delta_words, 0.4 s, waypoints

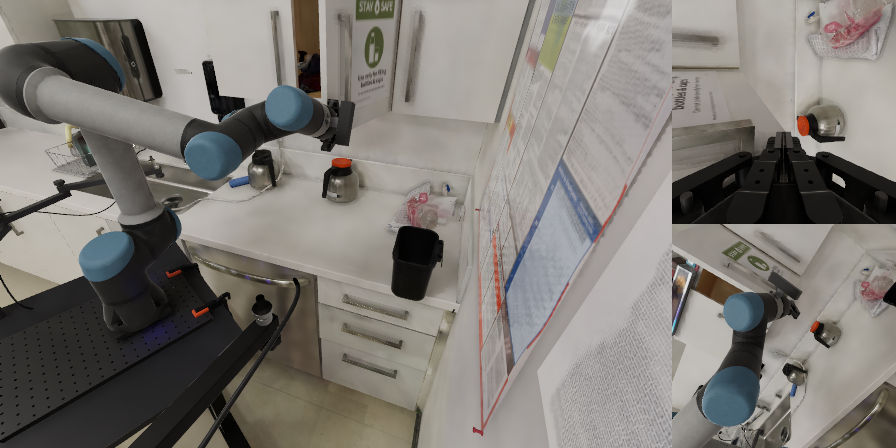R 7 273 828, 33 42 84, -16 91 -39, 1. Camera 770, 0 57 82, 100 0 0

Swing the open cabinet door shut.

R left 30 up 2 away 23 cw 1 close 1
